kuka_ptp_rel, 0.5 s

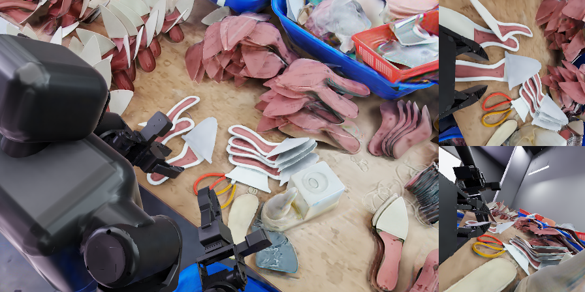R joints 48 -27 -11 -129 -74 31 33, 262 -132 103, 63 78 -6, 30 -32 -90, 21. L joints -51 45 -97 -135 94 9 79, 303 29 31, 56 -18 -81, -29 -96 2, 66. Camera -70 -452 1038, 41 35 -84, 64 -77 0

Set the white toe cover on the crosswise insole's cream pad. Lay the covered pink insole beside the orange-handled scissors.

R: GRIP(21.8)
L: PTP_REL {A1 -6.04, A2 0.22, A3 5.31, A4 -5.71, A5 15.86, A6 2.73, A7 6.46}
L: GRIP(66.1)
